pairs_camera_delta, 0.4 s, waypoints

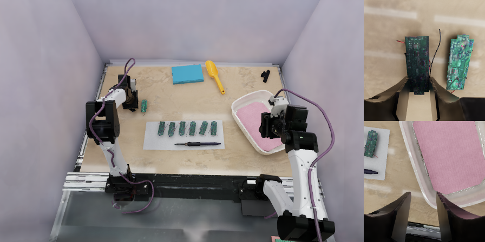R 354 30 846, -8 -26 96, 99 -13 5, 39. L -273 -75 1124, -2 6 100, 100 -6 2, 28. Camera 977, -2 -48 -88

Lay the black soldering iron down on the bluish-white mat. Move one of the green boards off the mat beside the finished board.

R: position x=+0 y=+0 z=+0 grip=+1 | L: position x=+1 y=+6 z=+13 rotation rx=-1.8 ry=+1.1 rz=+0.8 grip=-15
